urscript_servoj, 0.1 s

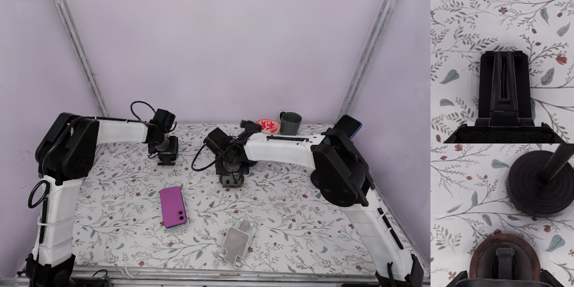R joints 51 134 109 -43 26 45, 398 -32 69, 57 -2 -82, 0 -100 2, 68. L joints -23 126 90 -20 -17 -19, 515 232 62, 62 6 -78, 4 -100 -4, 69. Camera -174 4 668, 76 3 -64, 2 -100 -2
servoj([0.8886, 2.3336, 1.9020, -0.7450, 0.4527, 0.7852]) # right
rq_move(71) # right
servoj([-0.4005, 2.1923, 1.5649, -0.3510, -0.3033, -0.3399]) # left
rq_move(68) # left

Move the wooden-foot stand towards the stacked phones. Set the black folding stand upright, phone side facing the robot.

servoj([0.8899, 2.3512, 1.8599, -0.6549, 0.5123, 0.8112]) # right
rq_move(112) # right
servoj([-0.4061, 2.2171, 1.5770, -0.3080, -0.2704, -0.3353]) # left
rq_move(114) # left
